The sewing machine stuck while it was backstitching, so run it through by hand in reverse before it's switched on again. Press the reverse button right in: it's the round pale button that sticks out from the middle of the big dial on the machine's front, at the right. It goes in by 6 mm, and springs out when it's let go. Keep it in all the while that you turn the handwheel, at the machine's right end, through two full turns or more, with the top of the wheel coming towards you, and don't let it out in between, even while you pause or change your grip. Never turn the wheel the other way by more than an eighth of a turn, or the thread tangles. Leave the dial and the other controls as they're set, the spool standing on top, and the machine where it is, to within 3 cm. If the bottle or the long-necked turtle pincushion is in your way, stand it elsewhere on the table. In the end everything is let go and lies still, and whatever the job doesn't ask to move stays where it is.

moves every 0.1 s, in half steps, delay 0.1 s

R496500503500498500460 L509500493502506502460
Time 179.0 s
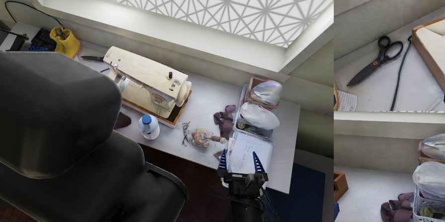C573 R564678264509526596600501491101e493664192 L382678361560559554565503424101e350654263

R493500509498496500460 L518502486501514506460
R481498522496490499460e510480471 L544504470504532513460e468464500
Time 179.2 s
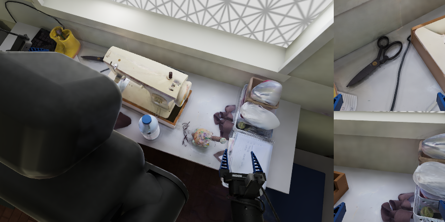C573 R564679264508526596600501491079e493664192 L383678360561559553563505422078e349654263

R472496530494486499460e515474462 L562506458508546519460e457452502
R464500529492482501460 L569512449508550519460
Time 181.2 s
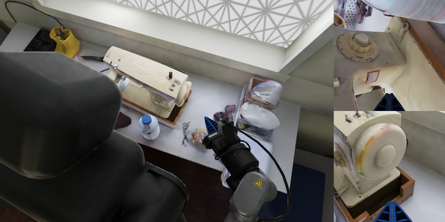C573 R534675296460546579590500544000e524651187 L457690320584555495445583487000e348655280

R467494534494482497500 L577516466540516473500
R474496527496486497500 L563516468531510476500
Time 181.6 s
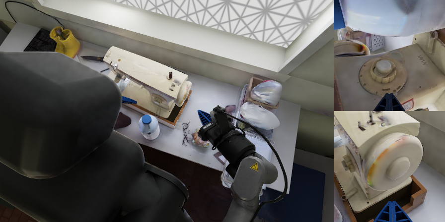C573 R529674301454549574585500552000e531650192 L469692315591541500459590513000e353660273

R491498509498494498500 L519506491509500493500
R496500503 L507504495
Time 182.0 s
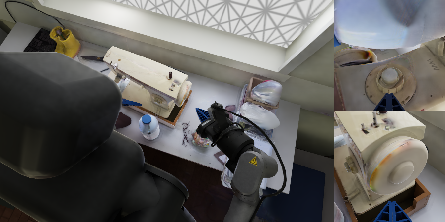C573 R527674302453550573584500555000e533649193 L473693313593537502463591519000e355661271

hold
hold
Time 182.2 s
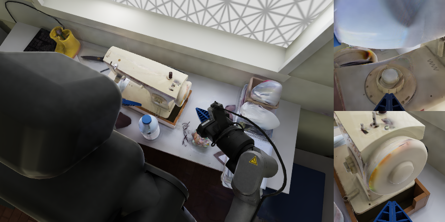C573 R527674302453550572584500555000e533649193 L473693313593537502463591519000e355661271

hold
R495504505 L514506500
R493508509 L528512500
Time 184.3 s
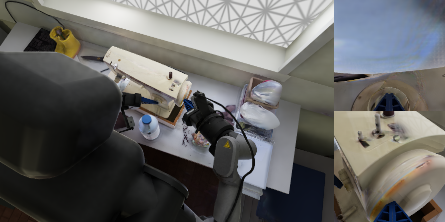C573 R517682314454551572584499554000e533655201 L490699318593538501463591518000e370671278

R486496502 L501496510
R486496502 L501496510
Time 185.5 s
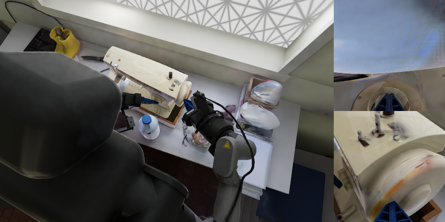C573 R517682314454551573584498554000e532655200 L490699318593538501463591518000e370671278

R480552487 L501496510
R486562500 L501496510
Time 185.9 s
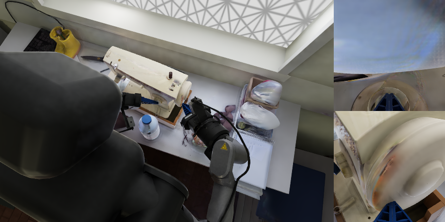C573 R517694314454551573584498554000e528658201 L490699318593538501463591518000e370671278

R508542545 L501496510
R515518556 L501496510
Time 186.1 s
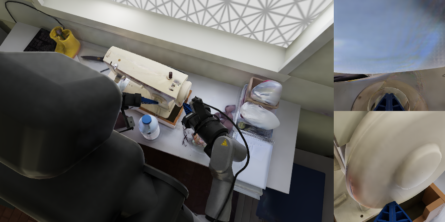C573 R518697317454551573584499554000e528659204 L490699318593538501463591518000e370671278

R516504559 L501496510
R517480557 L501496510
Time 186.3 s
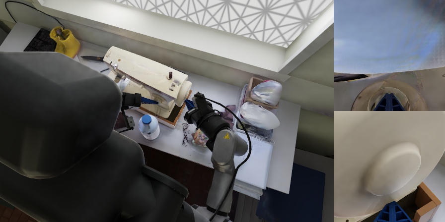C573 R521699322454551573584499554000e530661210 L490699318593538501463591518000e370671278

R513462554 L501496510
R509444542 L501496510
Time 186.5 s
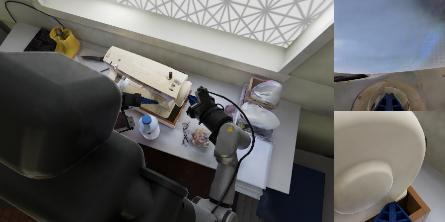C573 R524697328454551572584500554000e533660216 L490699318593538501463591518000e370671278

R502434529 L501496510
R491428507 L501496510
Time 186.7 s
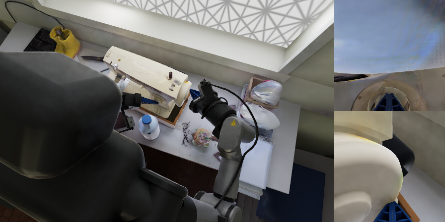C573 R526691331454551572584500554000e536659218 L490699318593538501463591518000e370671278

R483426494e509492495 L501496510
R471440472e499496476 L501496510
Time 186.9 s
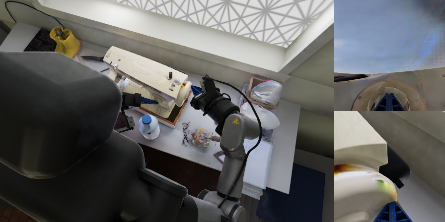C573 R525684331454551573584500554000e537657218 L490699318593538501463591518000e370671278

R465452459 L501496510
R459474446 L501496510
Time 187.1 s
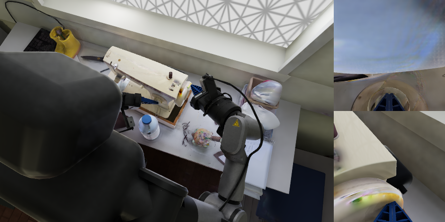C573 R523679327454551573585499553000e537657214 L490699318593538501463591518000e370671278

R456490440 L501496510
R456514440 L501496510
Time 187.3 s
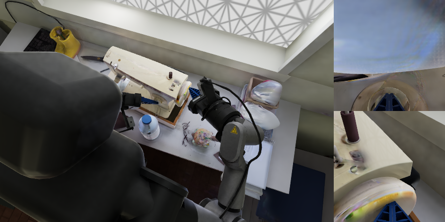C573 R521677322454551573584498554000e536656209 L490699318593538501463591518000e370671278

R457530444 L501496510
R463548457 L501496510
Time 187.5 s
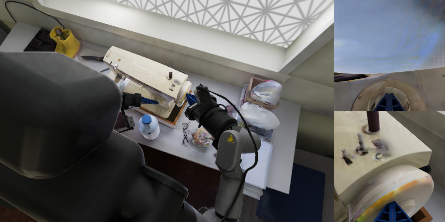C573 R518680316454551573584498554000e532657204 L490699318593538501463591518000e370671278

R470556470 L501496510
R481562489 L501496510
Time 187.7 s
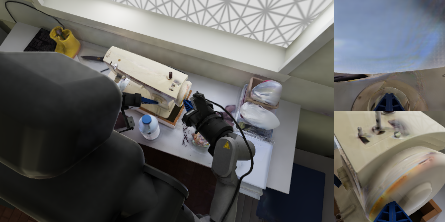C573 R517684314454551573584498554000e529657201 L490699318593538501463591518000e370671278

R488566502 L501496510
R497558524 L501496510
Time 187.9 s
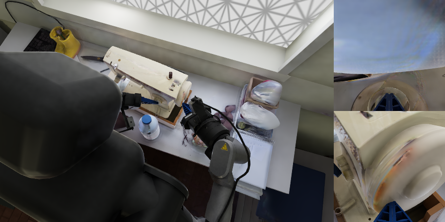C573 R516692313454551573584498554000e527659201 L490699318593538501463591518000e370671278

R505550539 L501496510
R513528552 L501496510
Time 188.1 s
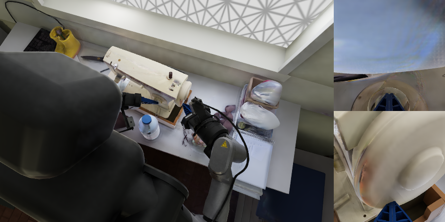C573 R518697317454551573584499554000e527661205 L490699318593538501463591518000e370671278

R516514559 L501496510
R516490559e516510563 L501496510
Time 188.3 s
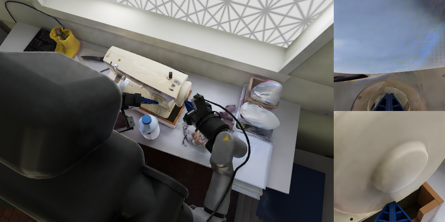C573 R521699322454551573584499554000e528662210 L490699318593538501463591518000e370671278

R517472557e518504559 L501496510
R512452548 L501496510
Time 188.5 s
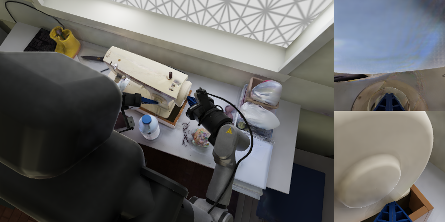C573 R523698327453552572584500554000e531662216 L490699318593538501463591518000e370671278

R507436539 L501496510
R496428518 L501496510
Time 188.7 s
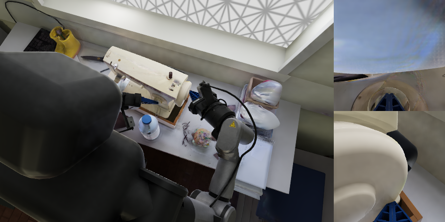C573 R525694330454551572584500554000e532662219 L490699318593538501463591518000e370671278

R488426502 L501496510
R476436481 L501496510
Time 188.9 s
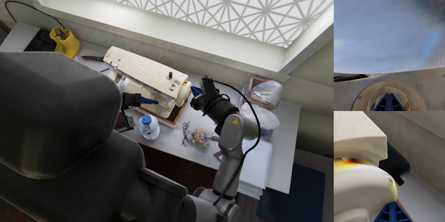C573 R526686331454551573585500553000e535660219 L490699318593538501463591518000e370671278

R470442466 L501496510
R462462451 L501496510
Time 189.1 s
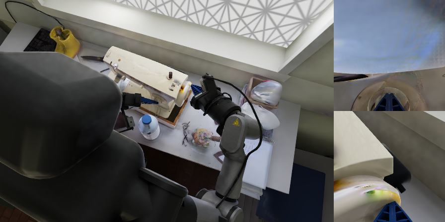C573 R524680328454551573584499554000e536658216 L490699318593538501463591518000e370671278

R457478444 L501496510
R456504440 L501496510
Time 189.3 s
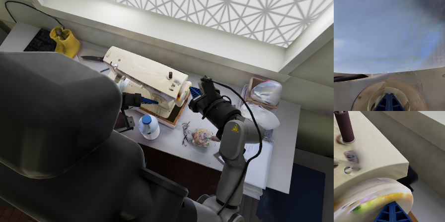C573 R522677324454551573584499554000e535658213 L490699318593538501463591518000e370671278

R456522440 L501496510
R460542450 L501496510
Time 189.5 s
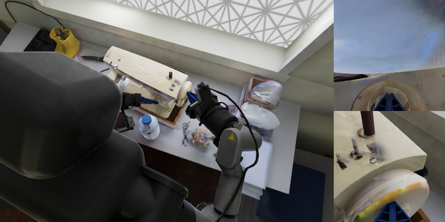C573 R518679317454551573584498554000e532658206 L490699318593538501463591518000e370671278

R467550463 L501496510
R476558483 L501496510
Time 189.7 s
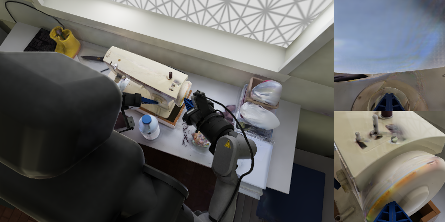C573 R516684313454551573584498554000e528659202 L490699318593538501463591518000e370671278

R483564494 L501496510
R488546502 L501496510
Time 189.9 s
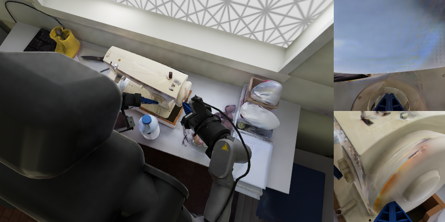C573 R516689313454551573584498554000e526660201 L490699318593538501463591518000e370671278

R487528504 L501496510
R487512504 L501496510
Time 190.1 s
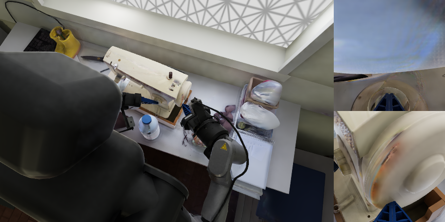C573 R516693313454551573584499554000e524661201 L490699318593538501463591518000e370671278

R486504502 L501496510
R486502500 L501496510
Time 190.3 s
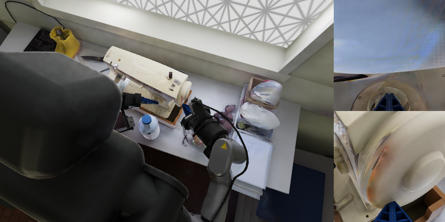C573 R516694313454551573584499554000e524661202 L490699318593538501463591518000e370671278

R486502500 L501496510
R486500500 L501496510
R486500500 L501496510
R486500500 L501496510
R486500500 L501496510
R486500498 L501496510
R486500498 L501496510
R486500500 L501496510
R486500500 L501496510
R486500500 L501496510
R493500495 L501496510
R501500490 L501496510
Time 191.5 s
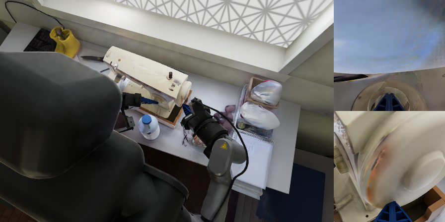C573 R516694313454551573584499554000e524661202 L490699318593538501463591518000e370671278

R515498482 L496496503
R531496478 L493496495
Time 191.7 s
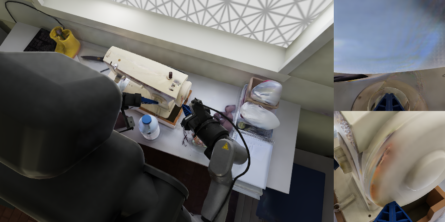C573 R517693312452550572583500556000e525660201 L490699318593538501463591518000e370671278

R542490469 L486496484
R546484462 L481498477
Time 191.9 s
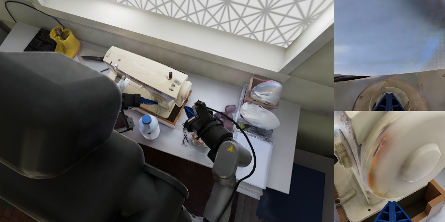C573 R520692309452550572583500556000e526659199 L489699316593537502463591519000e369670276

R544482458500502500540 L468492480500500500540
R542480457500502500540 L456488482500500502540
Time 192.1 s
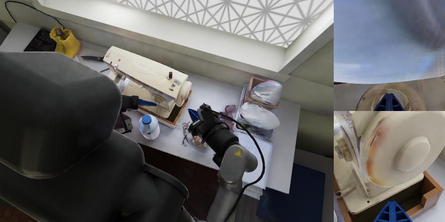C573 R524690305452549572583500556010e526657197 L486698314593537502463591519010e366668274

R533482462498502500540 L447482491500500500540
R531484468498502498540 L442480494500500500540e440462498
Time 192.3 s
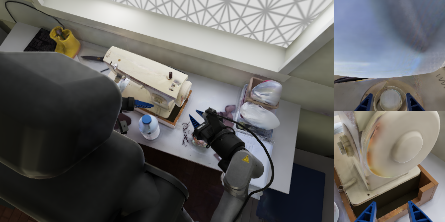C573 R527688301452550572583500555043e527655195 L481696313593537502463591519044e361665273

R521488477500502498540 L448484497500500502540
R516490484500500500540 L456484496500500500540
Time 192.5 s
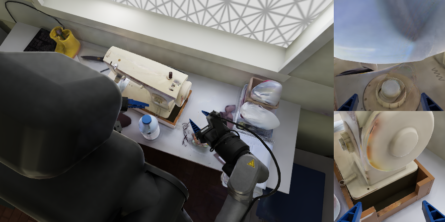C573 R529687299452550572584500555065e527654193 L477695312593537502463591519067e357663273

R508494489500500500527e514478486 L470488500500498500525
R509498493500502500513e514478486 L480496499500498502511
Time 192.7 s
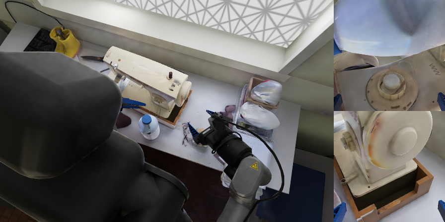C573 R530686298452549573583500555092e528653192 L473693312593537502463591519094e353660273

R501502494 L492498501
hold
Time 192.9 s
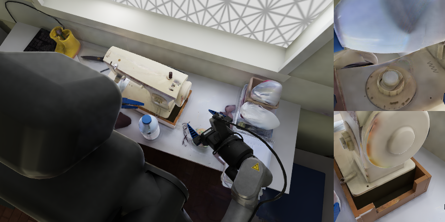C573 R531686297453550573584500555100e529651191 L472693312593538502463591518100e352659272

hold
hold
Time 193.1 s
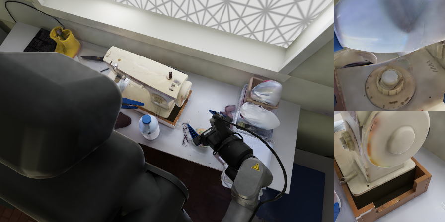C573 R531686297453550573584500555100e529651191 L472693312593538502463591518100e352659272

hold
hold
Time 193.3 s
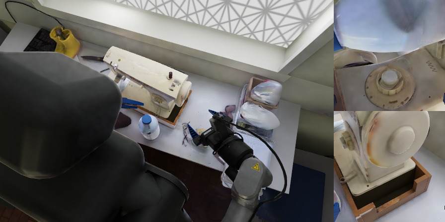C573 R531686297453550573584500555100e529651191 L472693312593538503462591518100e352659272

hold
hold
